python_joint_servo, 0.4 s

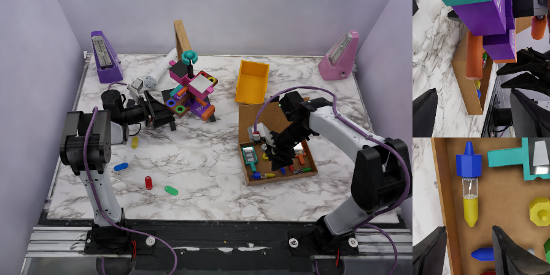R joints 18 92 65 -64 -33 -74, 227 -159 83, -20 52 -83, 98 9 -18, 32. L joints 5 113 47 52 68 -64, 389 166 110, 42 -90 -11, -15 -19 97, 52. Camera -175 60 936, 50 -1 -87, 0 -100 1
right.servo_j([0.317, 1.602, 1.131, -1.114, -0.576, -1.295])
right.gripper.move(0.032)
left.servo_j([0.079, 1.970, 0.820, 0.914, 1.189, -1.124])
left.gripper.move(0.052)

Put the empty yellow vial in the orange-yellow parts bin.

right.servo_j([0.314, 1.605, 1.133, -1.137, -0.596, -1.305])
right.gripper.move(0.031)
